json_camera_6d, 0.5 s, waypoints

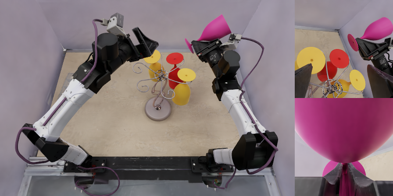R 207 -237 802, -30 -88 38, 56 16 81, 9. L -6 -195 697, 55 -65 52, 68 0 -73, 89. Camera 968, 0 -49 -87
{"right": {"position": [0.207, -0.237, 0.802], "rotation": [0.771, -0.456, -0.445, 0.564, 0.163, 0.810], "gripper": 0.009}, "left": {"position": [-0.006, -0.195, 0.697], "rotation": [-0.474, -0.758, -0.448, 0.684, 0.004, -0.730], "gripper": 0.089}}

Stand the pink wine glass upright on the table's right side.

{"right": {"position": [0.278, -0.198, 0.943], "rotation": [0.343, -0.546, -0.764, 0.829, -0.205, 0.520], "gripper": 0.000}, "left": {"position": [0.007, -0.194, 0.752], "rotation": [0.234, -0.685, -0.690, 0.547, 0.679, -0.489], "gripper": 0.089}}
